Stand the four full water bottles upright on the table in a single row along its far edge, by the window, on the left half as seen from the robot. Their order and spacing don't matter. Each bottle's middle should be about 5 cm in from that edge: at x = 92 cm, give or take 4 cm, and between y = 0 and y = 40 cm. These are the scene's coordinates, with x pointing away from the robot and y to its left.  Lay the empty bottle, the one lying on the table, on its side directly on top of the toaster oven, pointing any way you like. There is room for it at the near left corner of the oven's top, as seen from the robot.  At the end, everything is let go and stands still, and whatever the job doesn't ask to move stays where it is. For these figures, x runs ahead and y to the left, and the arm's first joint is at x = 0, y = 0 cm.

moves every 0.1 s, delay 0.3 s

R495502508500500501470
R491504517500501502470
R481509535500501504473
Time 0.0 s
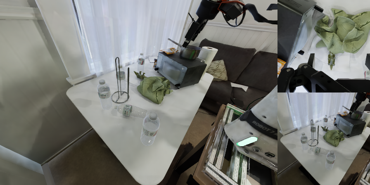C539 R563528379495595532436521426088e647444273

R473513551499502505483
R465517566499502505493
R460519576498502505500
R456521582498502506500
R454522585498502506500
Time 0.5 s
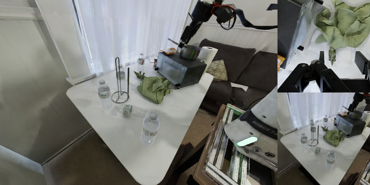C539 R558530388489594534434519427057e640441281

R453523585498501506500
R453522585499501507500
R452521585499500507500
R452521585500500507500
R452521585500500507500
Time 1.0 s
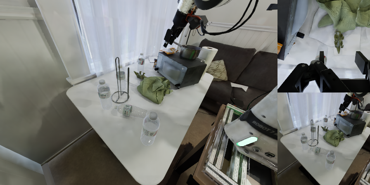C539 R544538414482593533430512430058e623437306

R452521585501500508500
R454522583501500508500
R455522580501500508500
R459522570501499508500
R462521561501499507500
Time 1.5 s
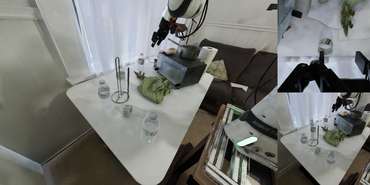C539 R529545441474591534428505431058e607444329

R470519546501499506500
R476517534501499505500
R483510522501498504500
R488503515501498503500
R491498510
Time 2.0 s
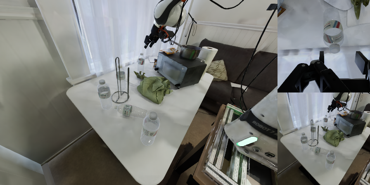C539 R520554459469589534427501432058e597454344

R493495508
R493495506
R494496505
R495498505
R497500503
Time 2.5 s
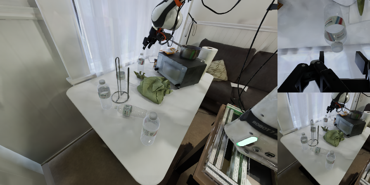C539 R518556462468588535427501431058e596458347

R499501502
hold
hold
hold
hold
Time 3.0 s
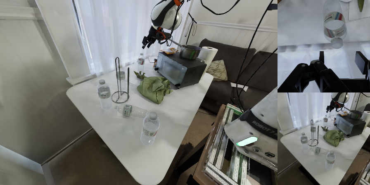C539 R517555463466587535428500430058e595458348

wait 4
R497506501
R494514503
R489527507
R484539512
R481543516
R481543518
R483535517
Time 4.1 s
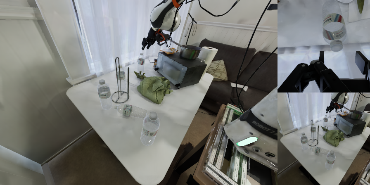C539 R515560463466588533428499430058e594461351

R485526515
R488514512
R491505509
R493500506502501500460
R495498504502501499460
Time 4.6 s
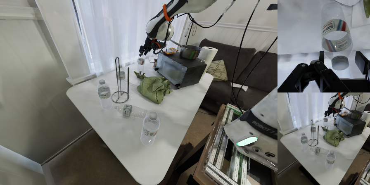C539 R511574467466588533428499430058e590469356

R496499503502501499460
R498501502501501499460
R501506500500501498464
R504509499500502498471
R504509499500502498471
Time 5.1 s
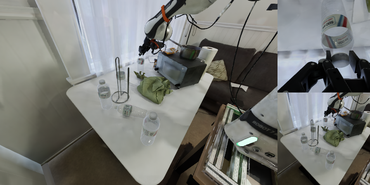C539 R509571469465587534429499430029e589471357

R504509499500501498471
R504509499
R504509499
R504509499
R504509499
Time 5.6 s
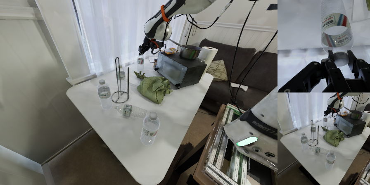C539 R509571469466587535429500430029e588471357

R504502499
R504495499
R503483499
R503471499
R499465498
R495458498
R495461498
R498468498
R502476498
R505481499
R506483500
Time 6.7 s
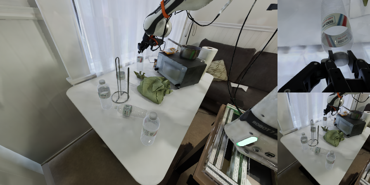C539 R506565468466588534429500430029e588470355

R506483500
R505483499
R503486498
R502492497
R501499497
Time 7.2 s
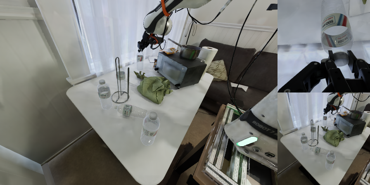C539 R507563469467588535428501430029e588469354

R501504497
R502506498
R501504499
hold
R499499502
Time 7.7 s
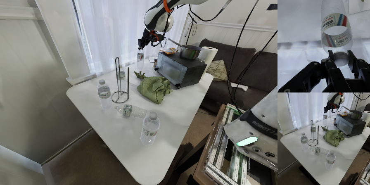C539 R507560468467588534428501430029e589467353

R499498502
R499498502
R489496500
R479493498501500502490
R457490493
R438486491502499502490
R423489489502499502490
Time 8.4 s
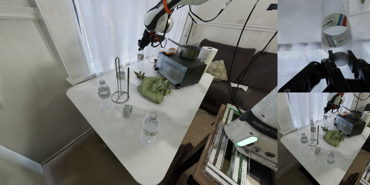C539 R506561467467588535428501430029e588467353

R415495490501498502490
R418504494
R424510499501499501490
R436517505
R445521508502500501490
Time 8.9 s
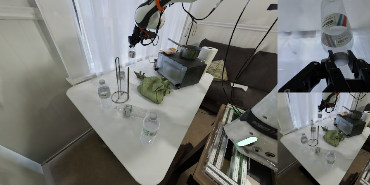C539 R482554459464586535430500429029e580472350

R459530510
R470537511
R481541512
R489542512
R492535512
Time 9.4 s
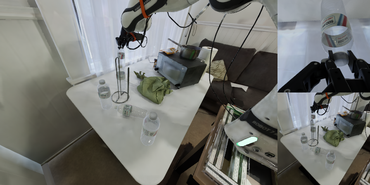C539 R463560456462585536430500428029e571484351

R493527511
R493516511
R494509510
R494505509501500502529
R495504509501500502529
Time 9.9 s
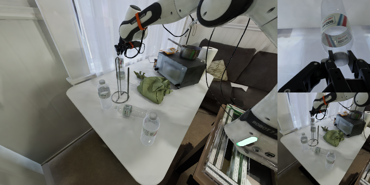C539 R462571457464586536430500428029e568492353

R496505509501500501529
R498509507500500501522
R500515505499500500513
R501516503
R500511502
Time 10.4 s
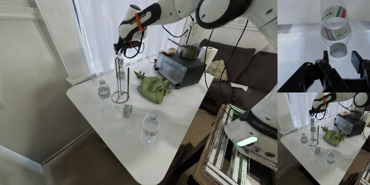C539 R460568458462585537430500428054e568494354

R499504500
R498498498
R498496497
R499496497
R501499497
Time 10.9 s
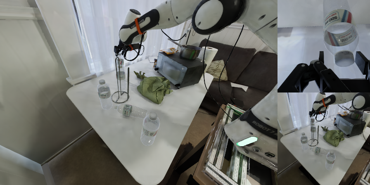C539 R461573460463585537430500429058e567497355

R502500497
R503501498
R502500498
R502500498
R501499498
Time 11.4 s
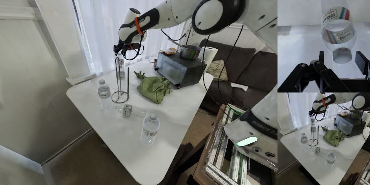C539 R460572460462585537430500429058e567497355

R501499498
R501499498
R501499498
R501499498
R502499498
R502500498
R502500498
R501501499
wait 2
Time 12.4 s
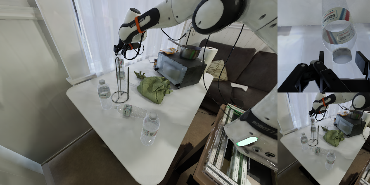C539 R461572459462585536430500428058e568497355

hold
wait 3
R503490496
R507481492
R513471481501497500500
R517465472501493500500
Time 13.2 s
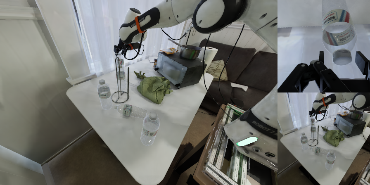C539 R461572459463585536430500428058e568494354

R522467451500483499500
R527471435499474499500
R531477423499467499500
R535481418500463498500
R537484417501462498500
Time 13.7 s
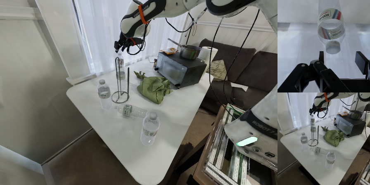C539 R463562449458585531441500419058e574480351

R537486418502462498500
R535489423502463498500
R534491429502465498500
R530494442501471498500
R526497454501476499500
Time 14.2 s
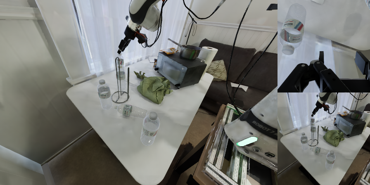C539 R471555418449586506486499401058e590461347

R519503471501483499500
R514508484501489499500
R508506496501495500500
R504502503
R502498507
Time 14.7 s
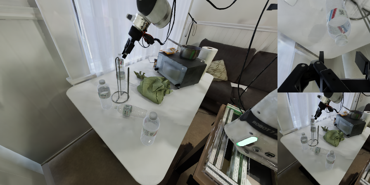C539 R479556398451587491519500402058e598453343

R500495510
R499494511
R499494510
R498495507
R496496505
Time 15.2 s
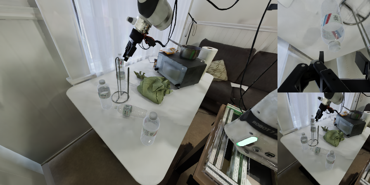C539 R481558397452587490521500402058e599453342

R496498503
R496500501
R497501501
R498502500
R498502500
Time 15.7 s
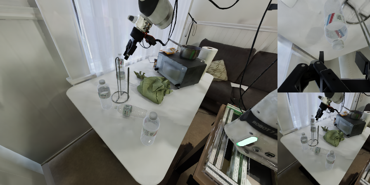C539 R481556399451587491520501402058e599452342

R498502500
R498502500
R498502500
R498502500
R498502500
R498501500
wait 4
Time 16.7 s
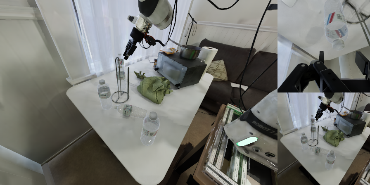C539 R480556399451587490520501402058e599453343

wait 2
R495511498499497499500
R490521495499494499500
R482536492499492499500
R477548491500491499500
R479547495501493499500
R482541499501495499500
R489526503502496499500
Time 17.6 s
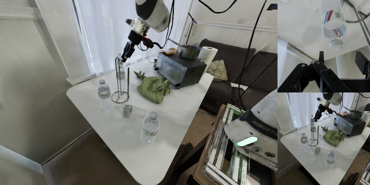C539 R476563396451586486525499403058e596457346

R494512506502497499500
R498503508503498499460
R501499507503498499460
R503499506503498499460
R504501503503498499460
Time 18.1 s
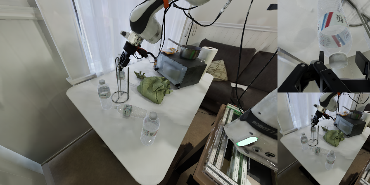C539 R471573394451586484528497404055e592464352

R505504500502498498463
R508508499501498498471
R508508500501499498471
R508508500500499498471
R508508500
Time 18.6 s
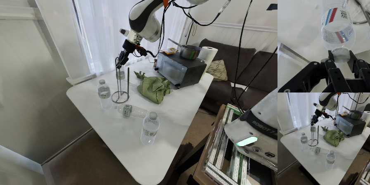C539 R469571395451586485529500404029e591464352

R508508500
R508508500
R508508500
R508500500
R508492500
R507481501
R506469502500501498490
R502462506500503498490
R497457511501506499490
R496461509500506500490
R497469505500505500490
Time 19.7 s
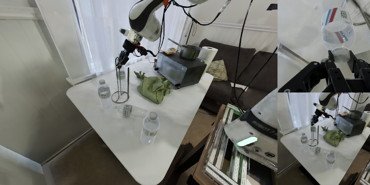C539 R470570395452586484530499404029e591463351

R499477501500504499490
R500482500499504499490
R500483500499503499490
R500482500
R500482501
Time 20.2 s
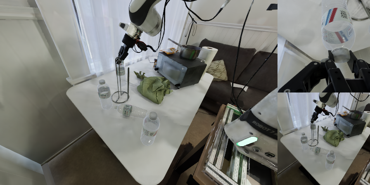C539 R469565398452586487527500404029e592461349

R501486501
R501492500
hold
R501504499
R501505499
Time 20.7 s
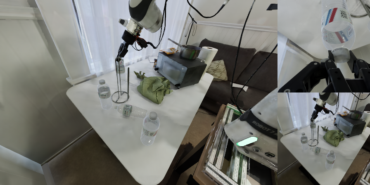C539 R469559398452587487524499403029e592460348

R500505500
R499504499
R499503499
R498503499
R498502500
